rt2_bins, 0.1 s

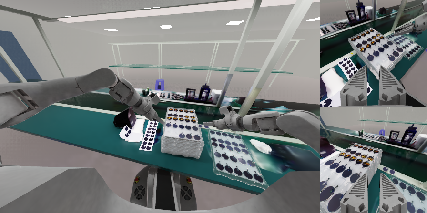R 291 -325 208, 73 22 -65, 29 -96 1, 45. L 245 23 260, 38 -47 -80, -77 -63 0, 47. Base. Camera -236 24 658, 86 1 -51, 1 -100 0

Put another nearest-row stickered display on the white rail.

0 116 146 128 127 130 129 159 128 128 128 128 128 128 155 128 128 128
